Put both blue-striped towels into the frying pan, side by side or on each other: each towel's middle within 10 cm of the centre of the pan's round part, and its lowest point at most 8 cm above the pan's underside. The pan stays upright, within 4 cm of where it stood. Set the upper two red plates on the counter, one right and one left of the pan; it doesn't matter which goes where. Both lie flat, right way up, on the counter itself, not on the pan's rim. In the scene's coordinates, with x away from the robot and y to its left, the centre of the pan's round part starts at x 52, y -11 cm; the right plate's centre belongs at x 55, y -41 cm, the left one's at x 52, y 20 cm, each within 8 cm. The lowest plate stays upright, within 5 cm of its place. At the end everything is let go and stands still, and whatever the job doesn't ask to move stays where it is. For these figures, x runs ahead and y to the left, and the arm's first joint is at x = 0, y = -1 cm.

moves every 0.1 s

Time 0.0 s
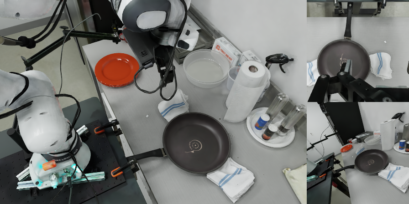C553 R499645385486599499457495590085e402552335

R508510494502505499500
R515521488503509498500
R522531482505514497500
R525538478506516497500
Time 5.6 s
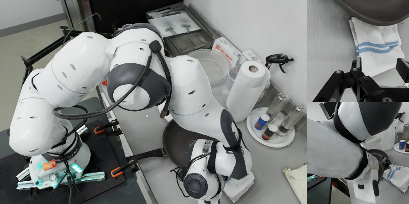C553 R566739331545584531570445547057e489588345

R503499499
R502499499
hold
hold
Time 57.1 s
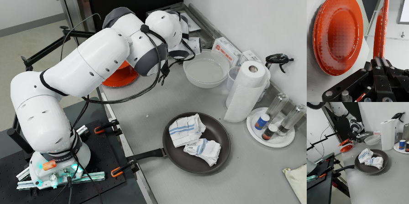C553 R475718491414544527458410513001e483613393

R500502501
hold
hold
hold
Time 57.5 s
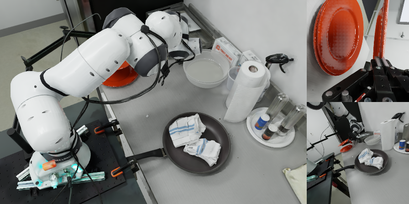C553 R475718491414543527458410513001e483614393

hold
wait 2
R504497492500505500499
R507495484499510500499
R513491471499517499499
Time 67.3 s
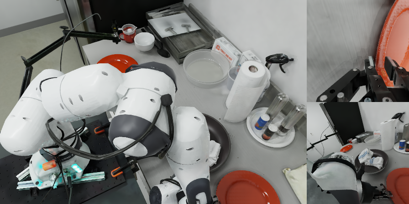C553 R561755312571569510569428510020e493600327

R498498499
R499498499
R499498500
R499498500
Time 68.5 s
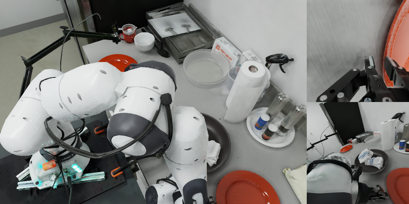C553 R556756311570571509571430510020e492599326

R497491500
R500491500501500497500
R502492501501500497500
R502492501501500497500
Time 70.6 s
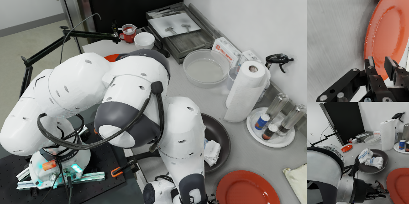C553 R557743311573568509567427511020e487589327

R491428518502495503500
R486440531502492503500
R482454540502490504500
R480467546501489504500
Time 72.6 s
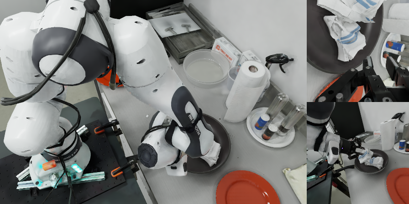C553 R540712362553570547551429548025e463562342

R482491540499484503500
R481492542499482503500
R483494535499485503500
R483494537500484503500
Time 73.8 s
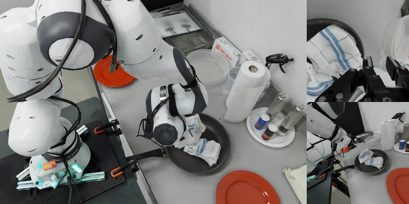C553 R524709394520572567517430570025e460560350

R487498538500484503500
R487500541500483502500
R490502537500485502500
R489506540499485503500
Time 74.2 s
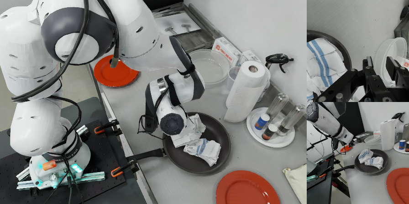C553 R518708405507571570503430571025e460560352

R488510542499484503500
R489512540499485503500
R489515542499485503500
R488517543499484503500
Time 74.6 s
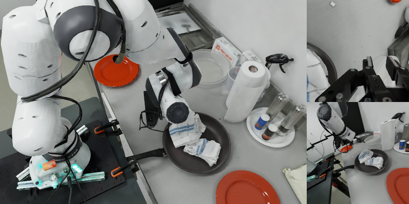C553 R512710416495572570490430571025e462562356

R489517542499485503500
R489519543498484503500
R488521544498484503500
R488521544498484503500
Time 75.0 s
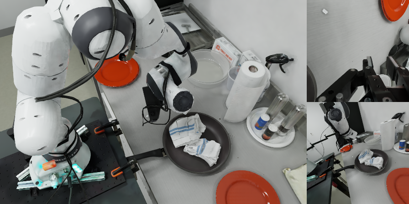C553 R506713427482572567477430568025e466565361

R488522545498484503500
R487523546498484503500
R488522545498485502500
R488523546498485502500
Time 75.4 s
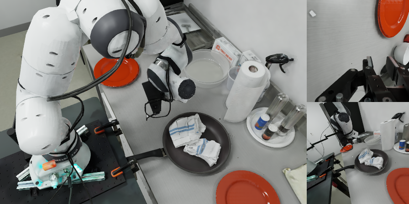C553 R500717439470572563465430563025e470570366

R487523546497484502500
R488523545497485502500
R488523546497484502500
R487524547497484502500
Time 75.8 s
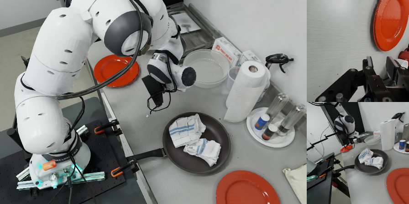C553 R493721451459572555454431555025e473576373

R488524545497485502500
R487525546497485502500
R487526546497484501500
R488525545497485501500
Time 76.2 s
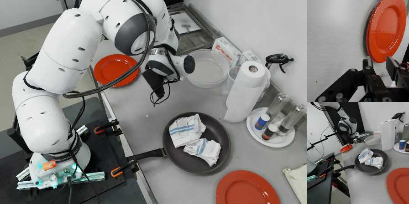C553 R487725463449572547444431546025e475583381

R488526545497484501500
R487527545496484501500
R488527544496484500500
R489528542496485500500
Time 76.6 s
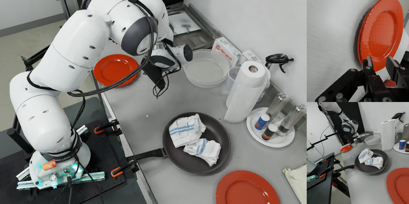C553 R481729475441572537437430534025e476591389

R491527538495487500500
R494526533495489500500
R496524528495491499500
R499521523495493499500
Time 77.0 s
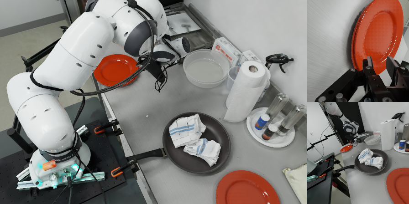C553 R477733484437571530433430526025e475598396

R500519519495494499500
R500517515495495499500
R501517513495496499500
R500516512495497499500
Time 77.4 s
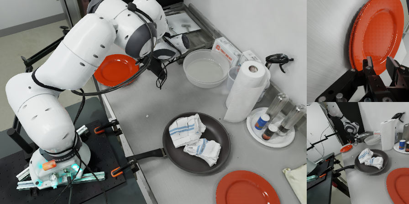C553 R476734487435571526432430521025e475603398

R500516512495497499500
R499516512495497498500
R500516510495497498500
R501515507494499498500
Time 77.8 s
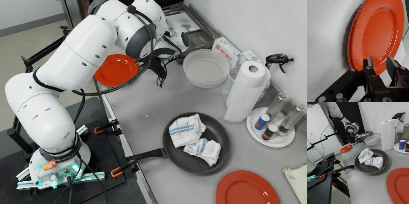C553 R475735490434571524431430519025e474605400

R502514505494500498500
R503513503494500498500
R503512502495500498500
R503511502495500498500
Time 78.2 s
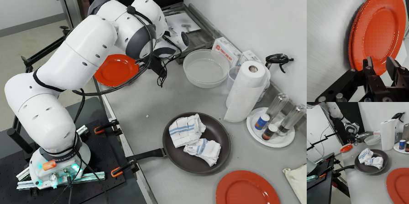C553 R475736490434572522431430519025e474607401

R501510502496500499500
R500507502497500499500
R500504502
hold
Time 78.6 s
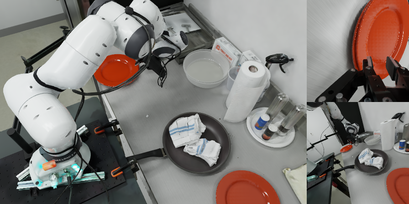C553 R475739491435573520430432522025e473609403

hold
R501498499
R500498498
R500499499
R499498499
R499498499
R499499499
R499499499
R499499499
R488506501
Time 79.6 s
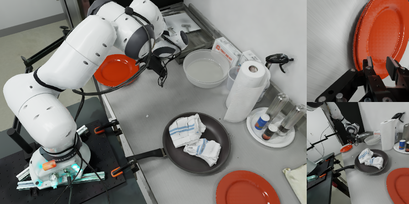C553 R475739491435573520430432522025e473609403

R477514503
R466522506
R461529510
R470525510
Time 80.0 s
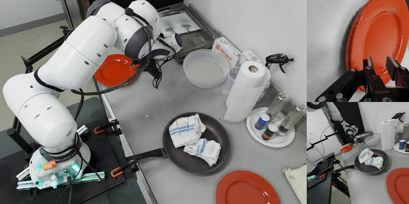C553 R466743491433572518431431521025e472611405

R476526510
R483527510501503499500
R490528509502503499500
R495529509502504499500
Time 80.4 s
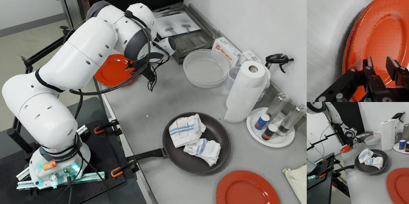C553 R461750491433573517431431522025e471614407

R499523510502503499500
R501515511503503499500
R505509511503503498500
R509505509503502498500
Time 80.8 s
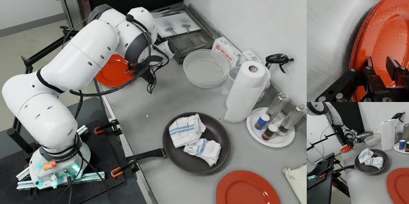C553 R461753491433573517431431522025e471617407

R513504508503502498500
R516504505503502498500
R517504502503502499500
R517504501
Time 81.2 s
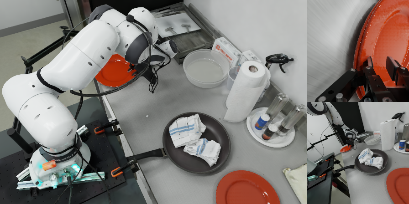C553 R464753492434573519430432523025e471617407

R517504499
R517504498
R518500497
R519495496
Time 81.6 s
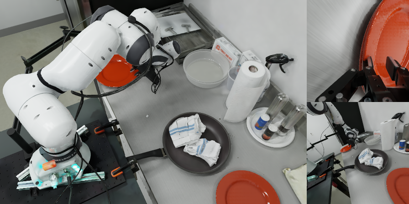C553 R468752491434573520431432524025e473617405

R525495494
R530496492
R524497493
R520503494
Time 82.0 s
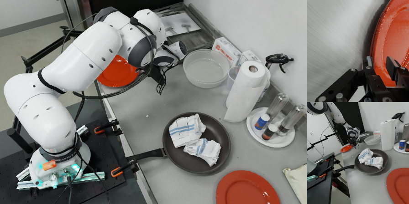C553 R475751489435573521431432524025e475618404

R516509496
R510510498
R503513501
R497514504
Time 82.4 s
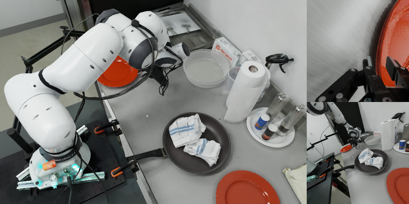C553 R478752488435573520431432524025e476619403

R497512504
R494510506
R493508507
R492507508
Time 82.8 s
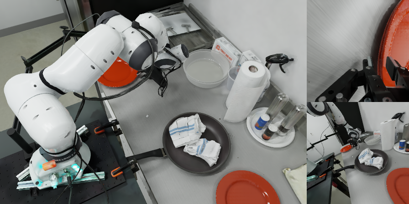C553 R476754488434572520432431524025e476620404

R491507509
R491507509
R491508509
R493507508
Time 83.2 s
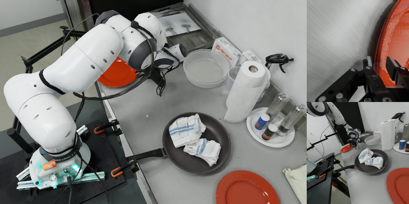C553 R473754488433572519432431523025e475621404

R496507507
R499507507502500498500
R500507506502500497500
R500507506502500497500
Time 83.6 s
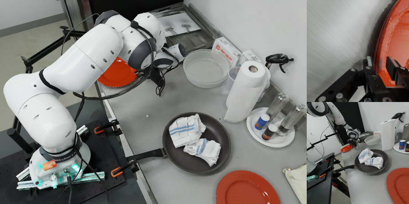C553 R473755489434572519431431523025e475621405

R500506506
R499504504
R500502503
R501500502
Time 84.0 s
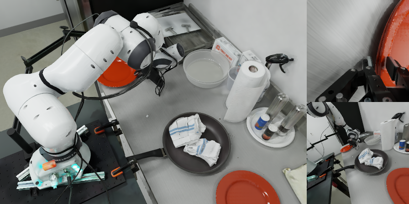C553 R472756490435574520430432522025e474622405

R502499502
R501499501
hold
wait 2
R502491499
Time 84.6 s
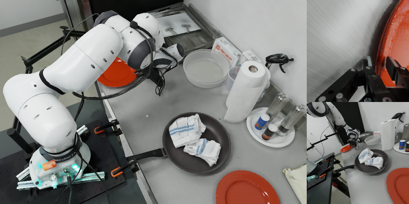C553 R473756490435574520430432521025e474621405

R504482499
R498476500
R491471500
R476474502
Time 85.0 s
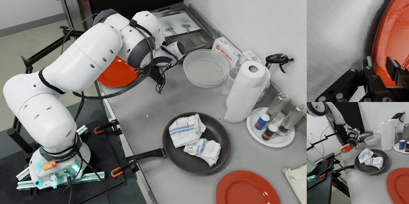C553 R473753493435573521430432521025e474620405

R463480503
R464493501
R469504498497501500500
R481512495497501499500
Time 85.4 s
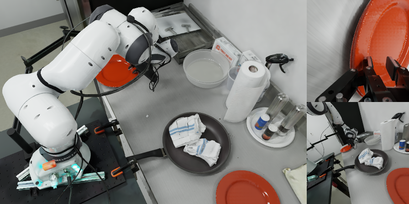C553 R463752495434572521430431519025e472618407

R490515494497502500500
R496512495497502500500
R499507496
R505503496
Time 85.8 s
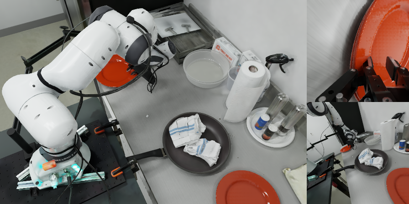C553 R462754494434572521430431520025e471619407

R510503494
R515503493
R520502491
R522502489
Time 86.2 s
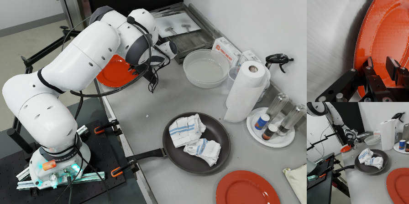C553 R464754494435573522430431521025e472619407

R522502488
R521496487
R520491487
R526492484
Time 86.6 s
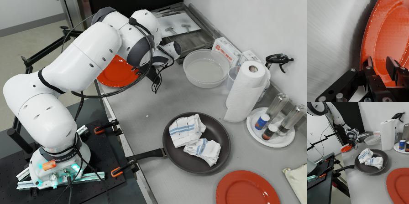C553 R469752494435572523431431522025e473619405

R530493482497498500500
R525495482497497500500
R521501483497497499500
R516507485498497500500
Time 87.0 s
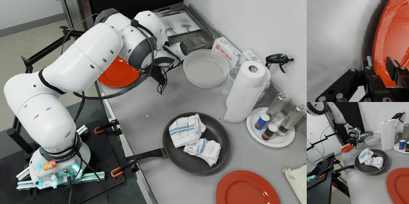C553 R477752491436573524431432523025e475619404

R506510489498497500500
R498511492498497501500
R496508493498496501500
R493505496498496501500
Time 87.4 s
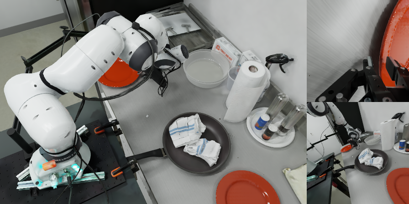C553 R477755490436573523431432523025e476621404

R492503498498497500500
R490501499498497500500
R490501499498497500500
R490501499498497500500
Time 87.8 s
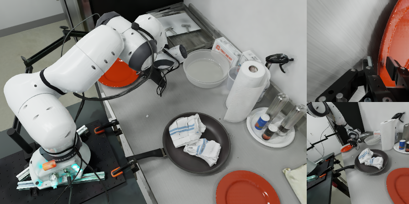C553 R475755490435572523431431522025e475622404

R490502499
R492502498
R495501498
R497501497
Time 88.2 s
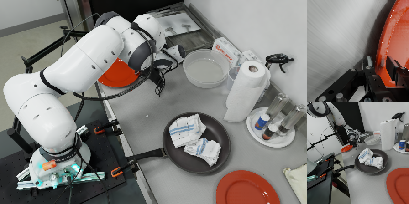C553 R473756491434572522431431521025e475622405

R499500497
R499500497
R499500497
R499500497
R499500498
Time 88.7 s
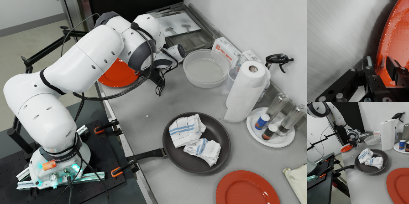C553 R473756490435573521430431521025e475622405

hold
hold
hold
hold
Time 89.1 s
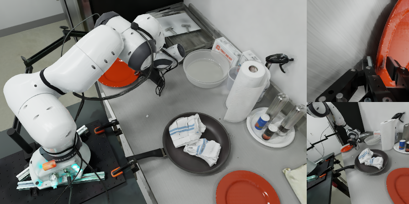C553 R473756490435573520430432522025e474622405

hold
R500499499500500500475
R500499499500500500475
R500499499500500500477
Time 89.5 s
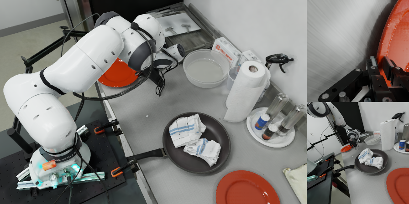C553 R473756490435573520430432522011e474622405

R500499499500500500487
R500499499500500500492
R500499499500500500492
R500499499500500500492
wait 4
R499489500502500504492
R499479500503500508492
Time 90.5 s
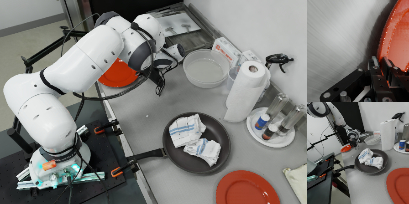C553 R473756490434573520431431522008e475622405

R498466500504500513492
R499456500506500517493
R501446501507501518494
R504439502507501518495
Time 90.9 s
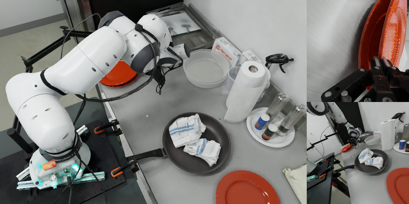C553 R472745489425563521441422520003e478620401

R507434502508501517500
R508431502508501517500
R507438503507501515500
R504443504507501514500
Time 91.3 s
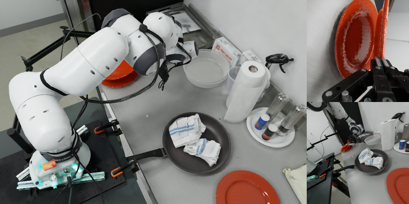C553 R475729488418552524451414516001e482615396

R502459505505501511500
R500472506504502508499
R499482506503502506499
R498486507503502505499
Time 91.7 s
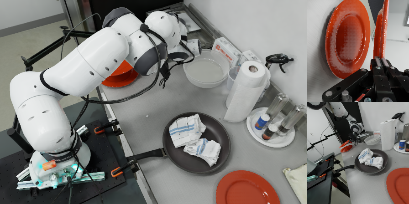C553 R476724488416548524454412515001e483614394

R498487506503502505499
R498487506503502505499
R500489504502501504499
R501492503502501503499
